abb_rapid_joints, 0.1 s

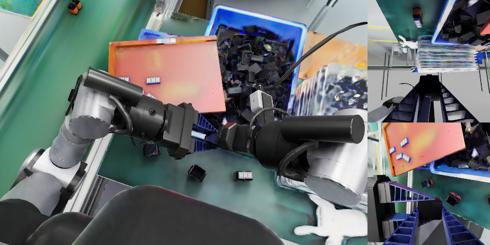R joints -65 -71 41 -131 -96 63 -23, 305 -37 270, 16 59 -79, 14 -81 -57, 41. L joints -28 23 -6 -132 72 89 -67, 306 -33 267, 14 -81 -57, 99 17 0, 33. Camera 143 -10 835, 30 10 -95, 30 -95 0
T_ROB_R: MoveAbsJ [-65.0,-71.4,40.8,-130.7,-96.2,63.3,-22.9], vmax, fine, tool0;
T_ROB_R: g_MoveTo 41.3;
T_ROB_L: MoveAbsJ [-28.1,23.3,-6.0,-132.1,72.0,89.5,-67.0], vmax, fine, tool0;
T_ROB_L: g_MoveTo 33.4;

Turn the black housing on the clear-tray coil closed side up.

T_ROB_R: g_MoveTo 28.7;
T_ROB_L: MoveAbsJ [-28.2,23.2,-6.2,-132.1,71.8,89.4,-67.1], vmax, fine, tool0;
T_ROB_L: g_MoveTo 57.2;
